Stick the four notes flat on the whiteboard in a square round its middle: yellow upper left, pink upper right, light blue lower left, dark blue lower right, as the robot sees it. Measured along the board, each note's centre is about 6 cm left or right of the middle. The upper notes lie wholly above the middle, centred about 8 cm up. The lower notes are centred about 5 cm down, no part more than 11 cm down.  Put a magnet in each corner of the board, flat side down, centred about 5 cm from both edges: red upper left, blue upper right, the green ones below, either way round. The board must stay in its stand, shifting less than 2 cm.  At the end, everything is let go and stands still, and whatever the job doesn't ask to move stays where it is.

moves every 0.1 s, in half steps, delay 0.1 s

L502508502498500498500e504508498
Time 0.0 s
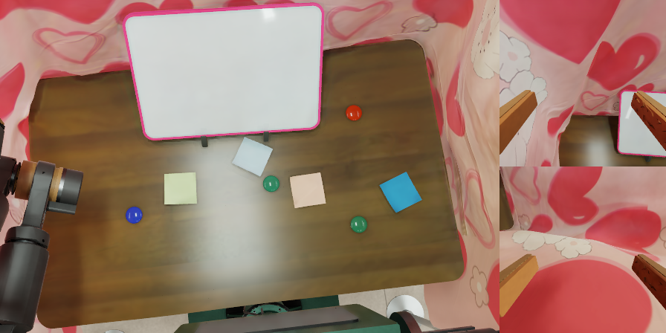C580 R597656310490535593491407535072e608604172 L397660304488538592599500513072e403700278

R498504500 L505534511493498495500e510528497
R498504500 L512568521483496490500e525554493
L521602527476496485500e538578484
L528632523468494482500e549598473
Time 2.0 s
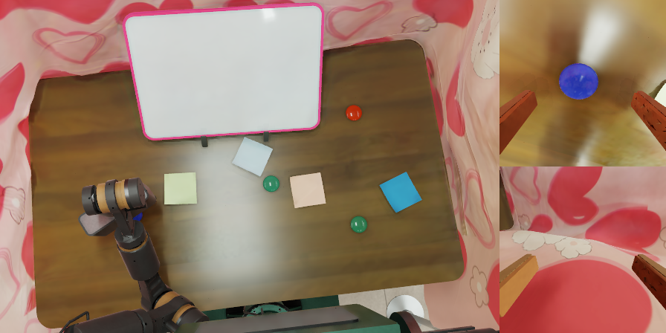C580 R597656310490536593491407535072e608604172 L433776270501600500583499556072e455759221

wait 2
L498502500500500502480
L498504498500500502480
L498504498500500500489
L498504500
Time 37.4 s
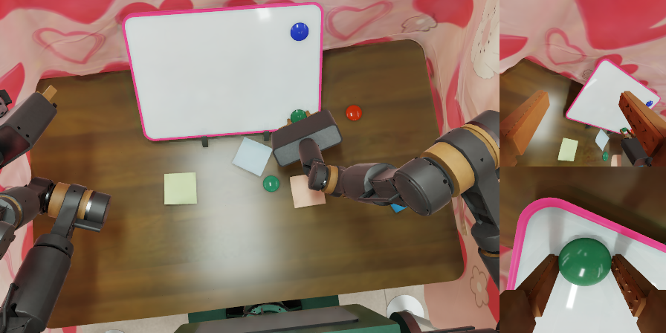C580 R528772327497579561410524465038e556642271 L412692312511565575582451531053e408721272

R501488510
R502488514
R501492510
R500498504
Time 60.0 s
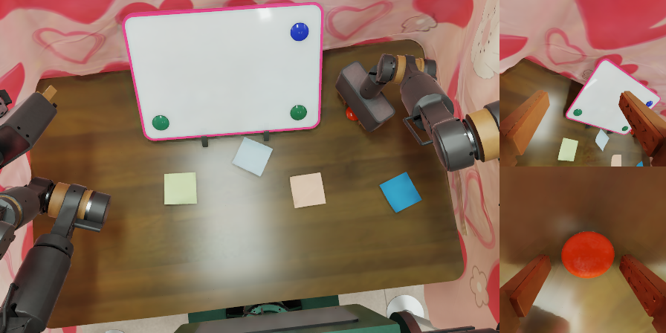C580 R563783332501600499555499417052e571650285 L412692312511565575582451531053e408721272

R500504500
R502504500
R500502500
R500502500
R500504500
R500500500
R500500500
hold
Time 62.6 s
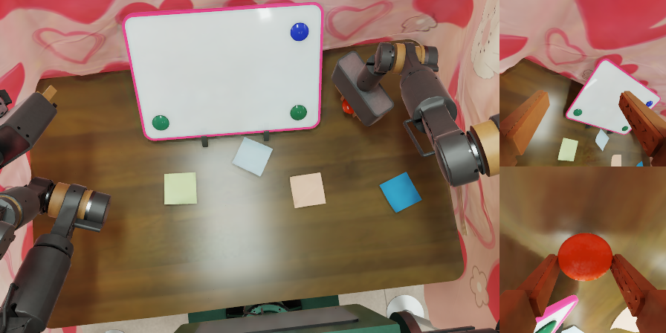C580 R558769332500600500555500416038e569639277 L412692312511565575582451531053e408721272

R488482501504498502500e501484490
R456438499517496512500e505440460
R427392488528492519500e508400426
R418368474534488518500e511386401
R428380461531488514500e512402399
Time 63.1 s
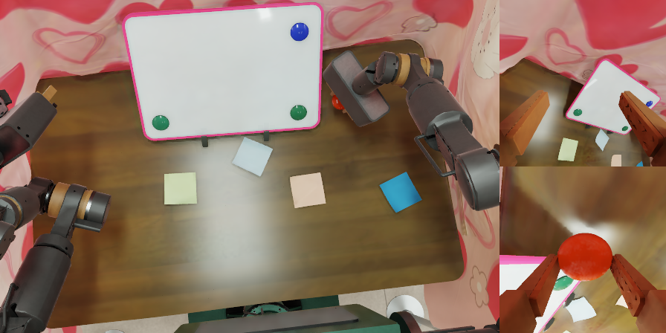C580 R545750329489598518559521422038e570626267 L412692312511565575582451531053e408721272

R456424467519492508500e508440428
R483468486507496505500e504476468
R496492498
hold
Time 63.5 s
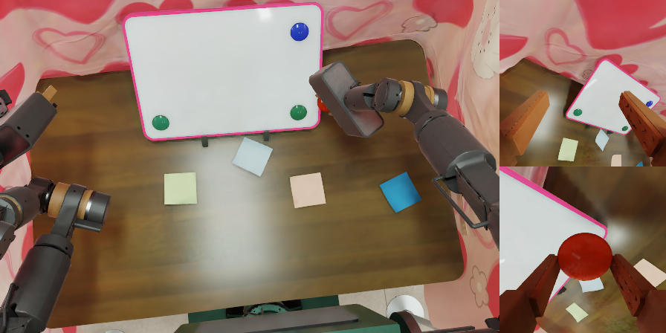C580 R539740325484595525561530427038e571616256 L412692312511565575582451531053e408721272

hold
hold
R487502509504500500500e494504501
R448502532511500507500e484516512
R395502558518498516500e473534525
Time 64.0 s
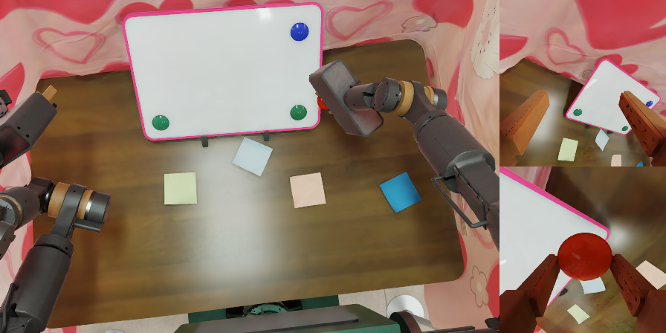C580 R535740329482594530559535427038e569619258 L412692312511565575582451531053e408721272

R345500571524498523500e462550536
R306494572525502531500e455564541
R285484566526508539500e451576541
R280476553523516547500e447584538
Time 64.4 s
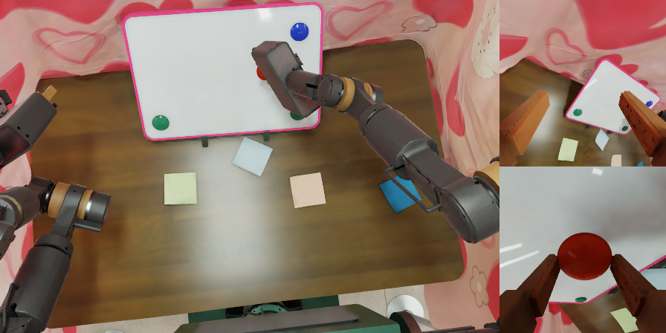C580 R495737346463579549546561436038e560631265 L412692312511565575582451531053e408721272

R292470536514524550500e446590532
R322466522504530551500e447590520
R357472514496536550500e450588512
R402482515491542543500e455582503
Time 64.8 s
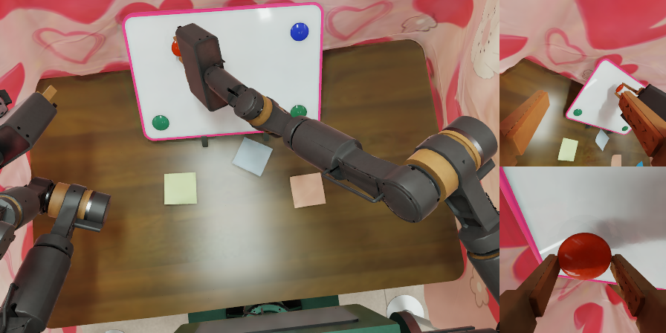C580 R457729354450558565503576435038e550649270 L412692312511565575582451531053e408721272

R435496507486540535500e462572500
R462508502483534528500e472558497
R482512500486526520500e480542496
R492510497491516511500e488524497
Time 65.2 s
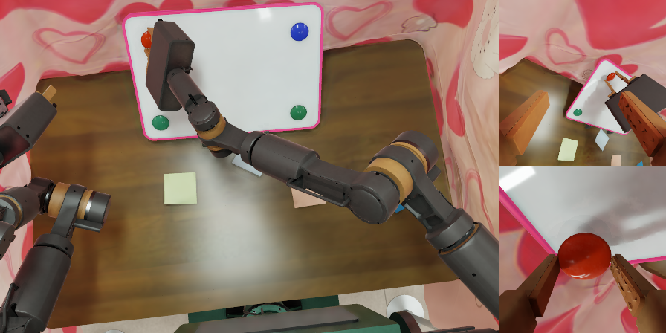C580 R448729355456555571469566431038e544661270 L412692312511565575582451531053e408721272

R498504500496506504500e496510500
hold
hold
hold
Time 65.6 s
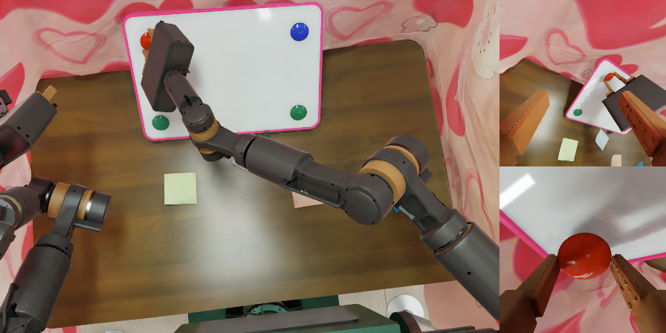C580 R447730355457555572466564431038e543664270 L412692312511565575582451531053e408721272

hold
R498502502
R500504504
R500506502
R498504502
R498502502
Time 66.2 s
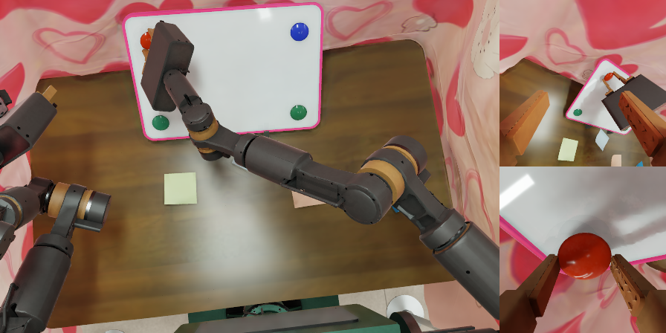C580 R447731355457555571466563431038e543665270 L412692312511565575582451531053e408721272

R500504502
R500504504
R500504504
R500504502
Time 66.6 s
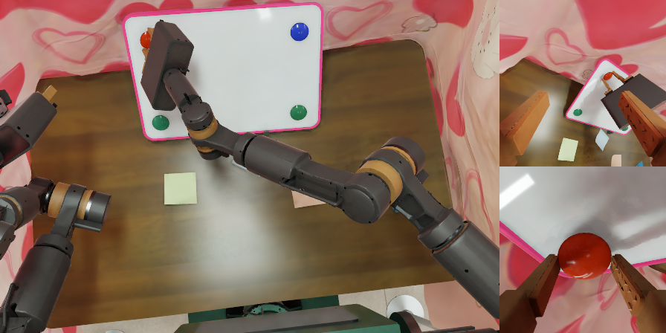C580 R447732356457555571466563431038e542666270 L412692312511565575582451531053e408721272

R500504502
R500504504
R498502502
R500502502
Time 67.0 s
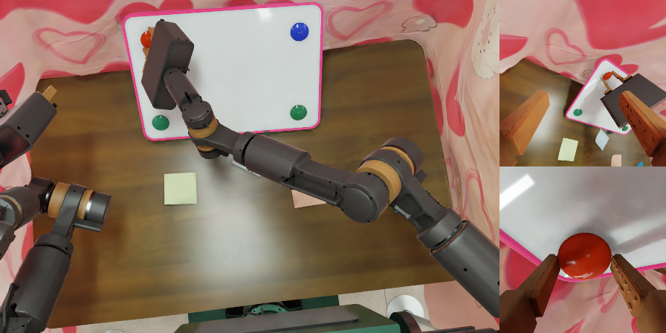C580 R447732357457555571466563431038e542667271 L412692312511565575582451531053e408721272

hold
R500502502
hold
R500502500
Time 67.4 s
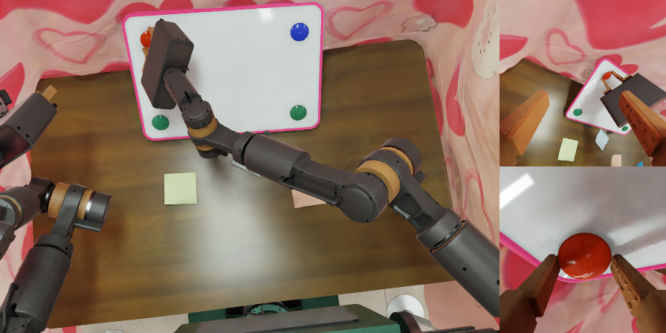C580 R447733357457555572466563431038e542668271 L412692312511565575582451531053e408721272

hold
hold
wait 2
R500500500500500500514
R500500500500500500514
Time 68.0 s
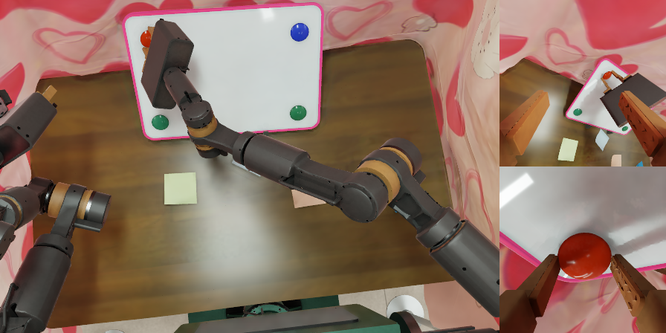C580 R447733357457555572466563431044e542668271 L412692312511565575582451531053e408721272

R500500500500500500507
hold
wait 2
R501490494
R502480486
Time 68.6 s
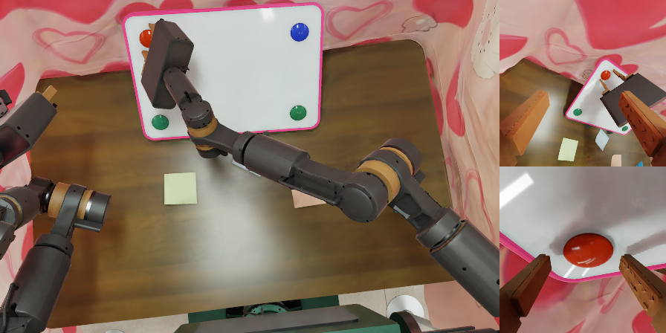C580 R447732357457555571466563431052e542665270 L412692312511565575582451531053e408721272

R503460474500500500520
R504442462500500500520
R503460478502500500512
R500486496
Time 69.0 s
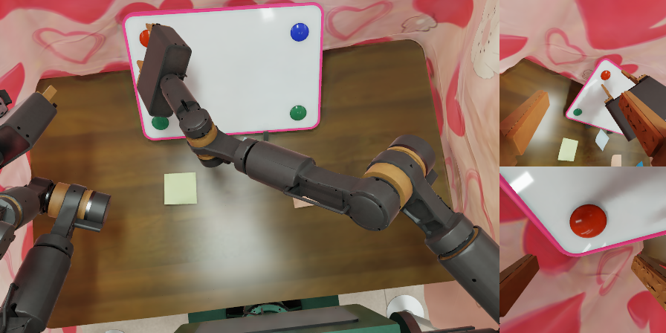C580 R447723350457555571466563431072e543657268 L412692312511565575582451531053e408721272

hold
hold
hold
R513508495494506499500e502496500
R547526479480522500500e506480499
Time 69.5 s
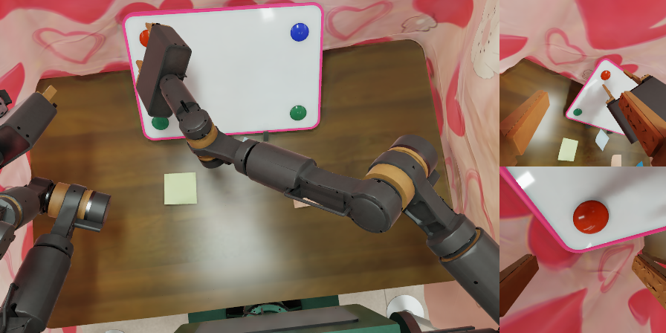C580 R448724350459556571465562430072e544655267 L412692312511565575582451531053e408721272

R580546453468538498500e511466495
R597556427462542494500e513460493
R592550418465538490500e513462491
R559526442479524494500e509474493
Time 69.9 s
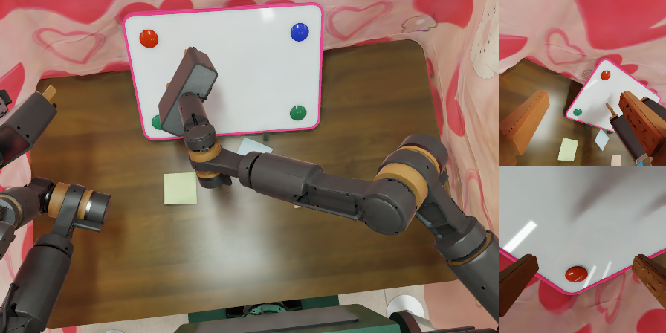C580 R468736336483575563446546430072e545649266 L412692312511565575582451531053e408721272

R521508476492508497500e504488498
R502500496
hold
hold
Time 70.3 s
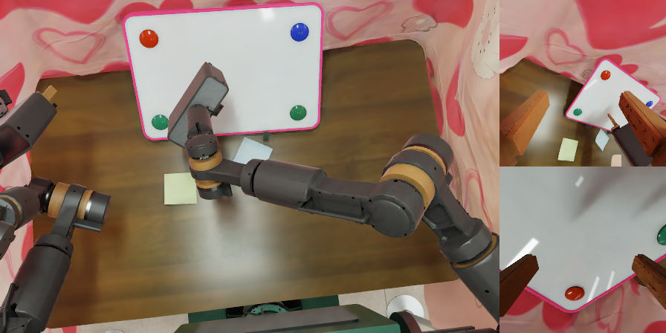C580 R471736334486578561443544430072e547647267 L412692312511565575582451531053e408721272

hold
R518514500494504497500e505502509
R565550495479516492500e517512528
R619594480462532483500e534526552
R657622448444540477500e547540568
R674630407431540474500e558550575
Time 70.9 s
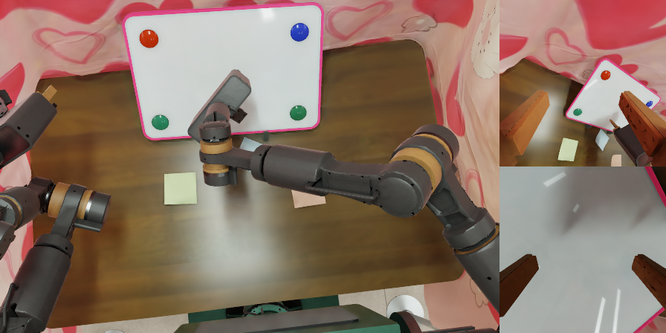C580 R495754328507592538433533433072e553653275 L412692312511565575582451531053e408721272

R670616373421538473500e564560574
R650586352418532474500e565564568
R615552356426526481500e558560555
R582526381439518487500e548550540
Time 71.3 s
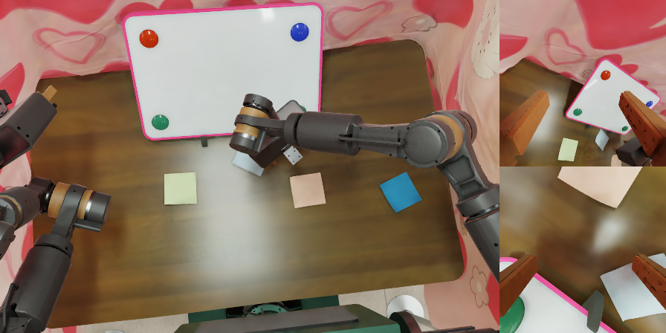C580 R527774298528593476421508439072e565663289 L412692312511565575582451531053e408721272

R546508431464510494500e529530524
R517502478488504499500e511512507
hold
hold
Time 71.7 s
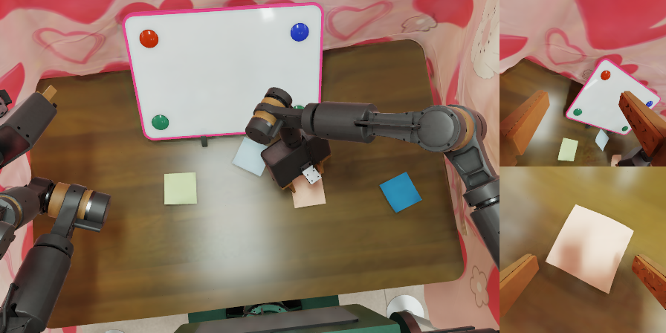C580 R533775289529587460418501443072e570668293 L412692312511565575582451531053e408721272

hold
hold
R500502500500500500460
R500506500500500500460
R500506498500500500464
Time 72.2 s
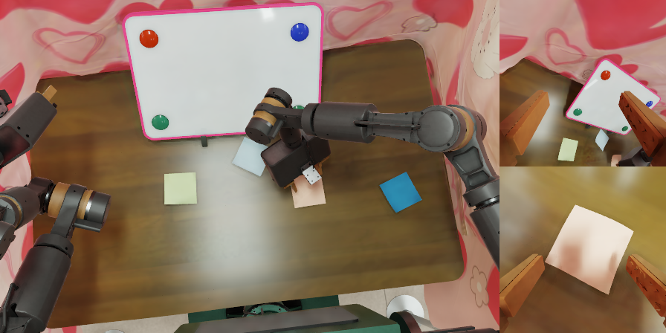C580 R533775288529587460418500443051e570668293 L412692312511565575582451531053e408721272

R500506498498498500475
R500506498498498500487
R500506500500500500495
R500504500
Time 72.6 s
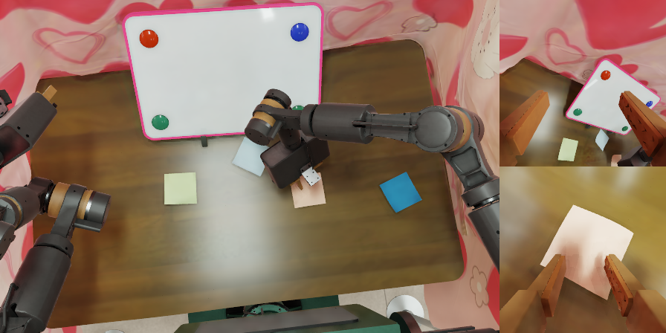C580 R533776288529587459419500442027e570670293 L412692312511565575582451531053e408721272

R500506498
R500506498
R500506500
R500506500
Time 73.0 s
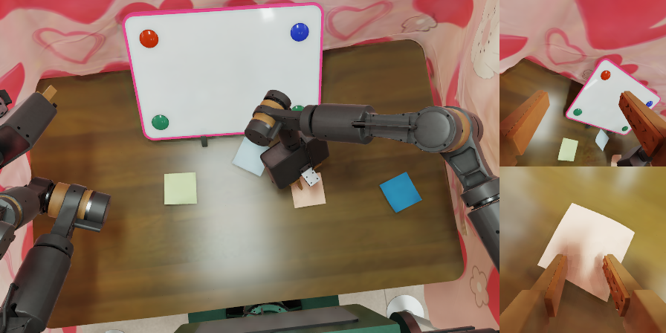C580 R533777288529587459419499442026e570670293 L412692312511565575582451531053e408721272

R500506500
hold
R500504500
R500506500
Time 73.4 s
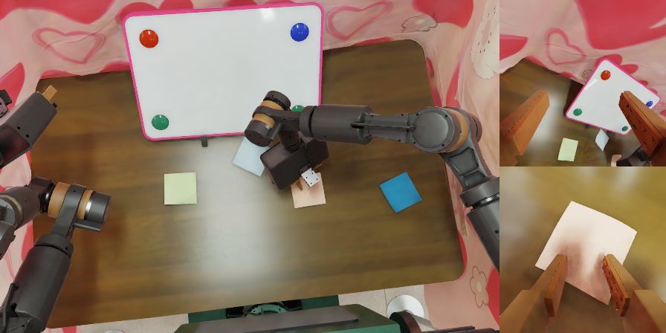C580 R533778288529587459419500442026e570671293 L412692312511565575582451531053e408721272

R500506500
hold
R500504500
R500506500
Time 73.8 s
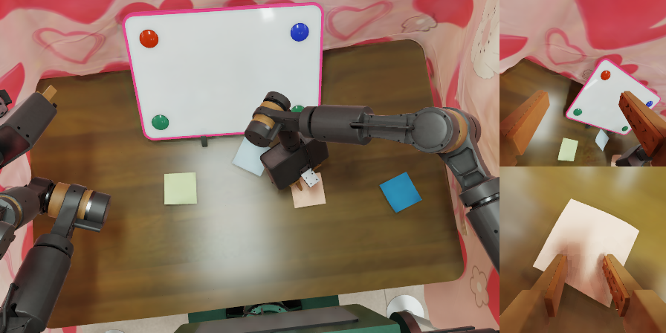C580 R533779288529587459419500442026e569672293 L412692312511565575582451531053e408721272

R500504500
R500502500
R502504500
R502504500
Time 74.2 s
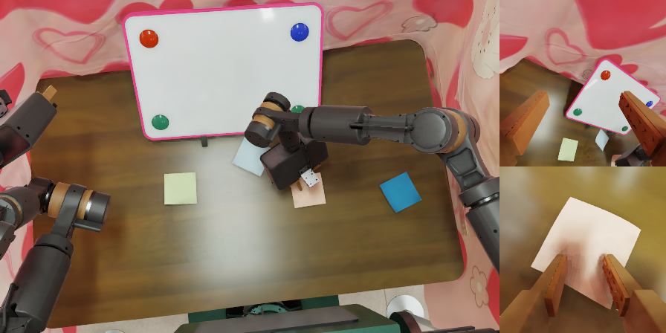C580 R533780288529587459419500442026e569672293 L412692312511565575582451531053e408721272

R500504500
hold
hold
R500502500
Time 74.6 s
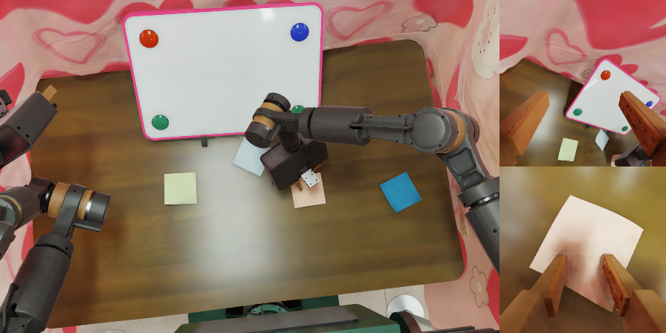C580 R533780287529587459419500442026e569673293 L412692312511565575582451531053e408721272

R500504500
hold
R500504500
hold
hold
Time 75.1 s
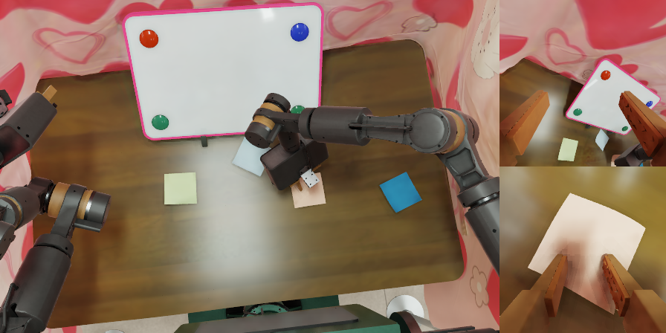C580 R533781287529587459418500442026e569673293 L412692312511565575582451531053e408721272

R500502500
R500504500
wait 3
R500498500
R500496500
hold
hold
R502502500
R502506498
R502504496
R502500496
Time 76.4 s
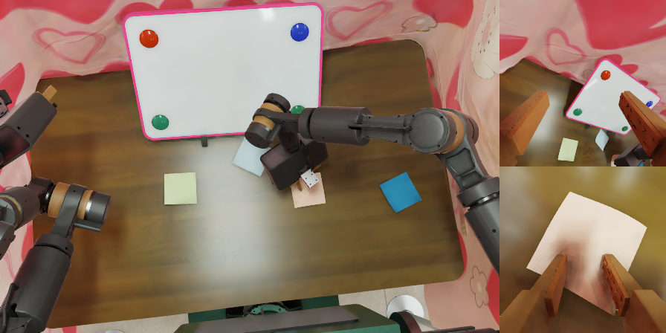C580 R533782288529587459419500442026e569673293 L412692312511565575582451531053e408721272

R503500494
R505500491
R507500489
R508498485500502500500
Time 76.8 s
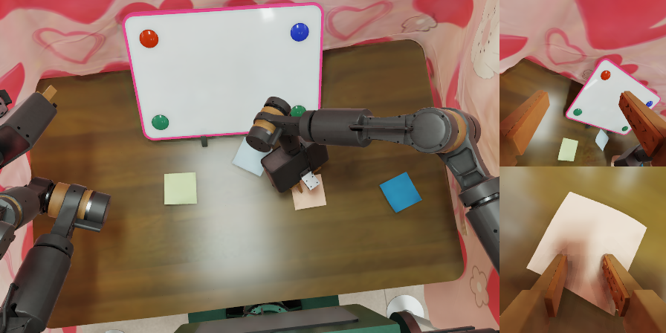C580 R534782286529587460419500441026e570672293 L412692312511565575582451531053e408721272

R510498483
R512498481
R513500477
R513500475
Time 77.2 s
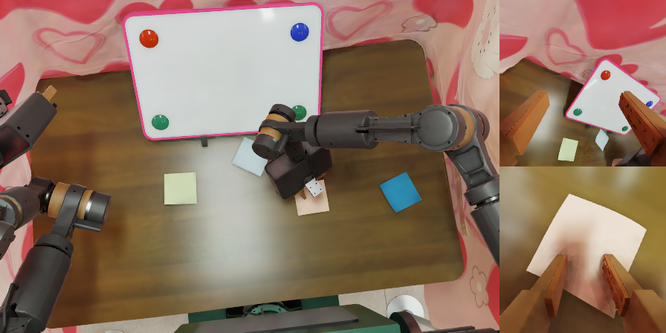C580 R536781281528587459418500442026e572669294 L412692312511565575582451531053e408721272

R513498475
R513498477
R513500477500502500500
R513498475
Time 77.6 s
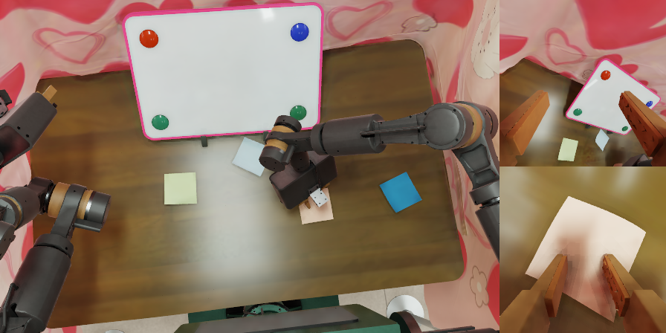C580 R539781276528587459418499443026e573666294 L412692312511565575582451531053e408721272

R510498481
R512502479
R515502476
R515500476
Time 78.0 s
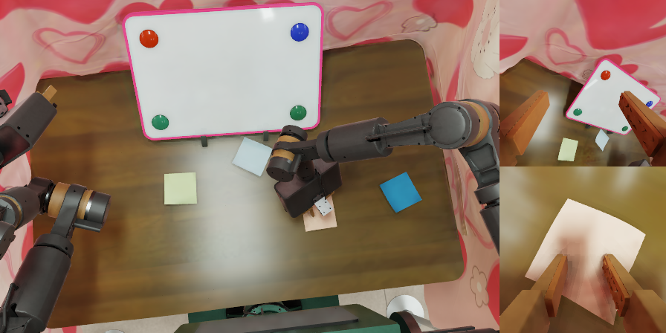C580 R541781271528587459418499443026e574664293 L412692312511565575582451531053e408721272

R513500475
R513498475
R513498477500502498500
R513498477
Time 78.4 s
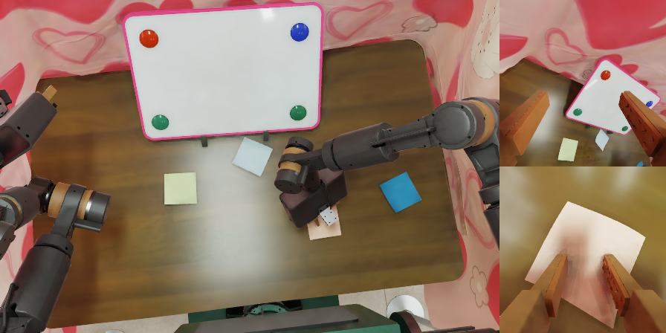C580 R544781266528587459417500444026e574661293 L412692312511565575582451531053e408721272

R510500481
R512500481
R513500477
R513498475
